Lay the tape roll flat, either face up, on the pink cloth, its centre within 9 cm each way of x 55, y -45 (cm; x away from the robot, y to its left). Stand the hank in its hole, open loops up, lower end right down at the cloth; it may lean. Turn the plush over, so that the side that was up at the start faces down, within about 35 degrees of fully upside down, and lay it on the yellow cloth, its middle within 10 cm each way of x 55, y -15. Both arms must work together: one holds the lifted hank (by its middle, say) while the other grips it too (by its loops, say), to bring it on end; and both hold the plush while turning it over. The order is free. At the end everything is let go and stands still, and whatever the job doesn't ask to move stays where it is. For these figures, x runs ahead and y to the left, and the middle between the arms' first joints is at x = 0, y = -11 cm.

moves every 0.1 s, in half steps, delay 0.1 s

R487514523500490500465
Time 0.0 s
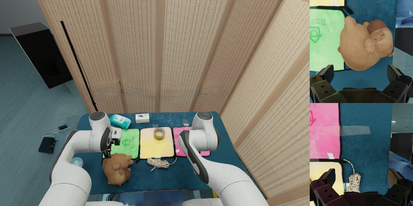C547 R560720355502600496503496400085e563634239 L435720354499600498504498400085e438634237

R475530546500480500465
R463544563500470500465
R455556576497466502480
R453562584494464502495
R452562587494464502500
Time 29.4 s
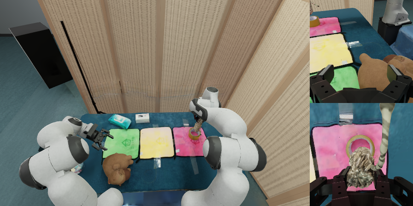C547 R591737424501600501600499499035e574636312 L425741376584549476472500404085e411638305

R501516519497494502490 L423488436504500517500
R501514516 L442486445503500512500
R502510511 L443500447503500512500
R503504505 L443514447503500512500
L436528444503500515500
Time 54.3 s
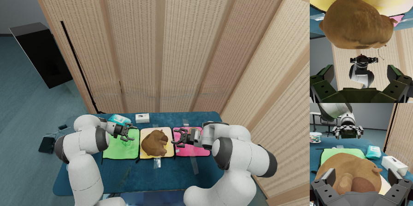C547 R534746397407519532530487595085e582636309 L468750403597520486517487598085e422652329

R504502507
R504500507
R502500506
hold
hold
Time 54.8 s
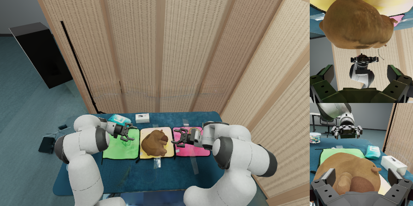C547 R535747397407519532531487594085e583637309 L468750403597520486517487598085e422652329

hold
hold
hold
hold
hold
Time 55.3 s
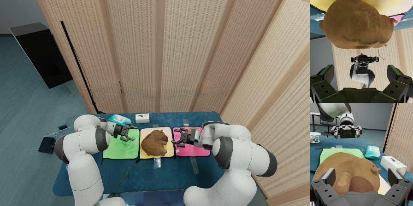C547 R535747397407519533530487594085e583637309 L468750403597520486517486598085e422652329

hold
hold
hold
hold
hold
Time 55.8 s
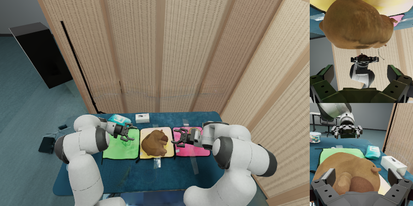C547 R534747397407519532530487594085e583637309 L468750403597520486517486598085e422652329

hold
hold
hold
hold
hold
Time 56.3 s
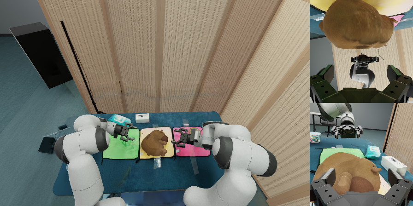C547 R534747397407519532530487594085e583637309 L468750403597520486517486598085e422652329

done
